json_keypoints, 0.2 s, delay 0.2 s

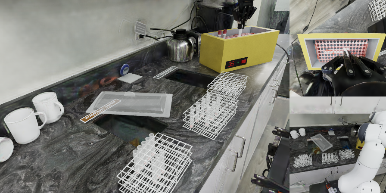R 546 -372 201, 1 0 -100, 38 93 0, 12. Camera 105 671 414, 66 -57 -49, -68 -73 -7
{"arm": {"points": [544.9, -372.2, 320.8, 539.5, -387.0, 200.8, 551.5, -357.7, 200.8]}}

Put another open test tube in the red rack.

{"arm": {"points": [547.9, -372.7, 303.1, 544.5, -382.1, 183.1, 552.0, -363.6, 183.1]}}
